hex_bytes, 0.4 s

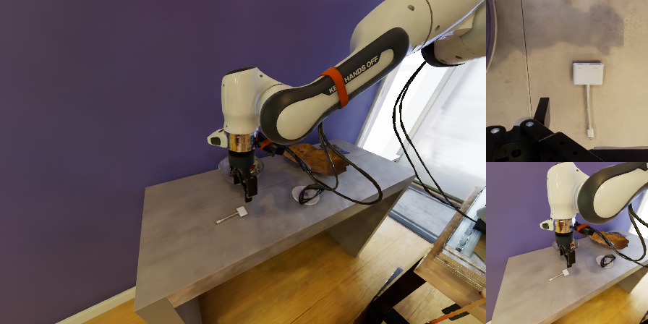R -5 357 381, 0 100 0, 41 0 -91, 87. Camera 458, 0 54 84, 100 1 0

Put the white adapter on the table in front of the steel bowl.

done
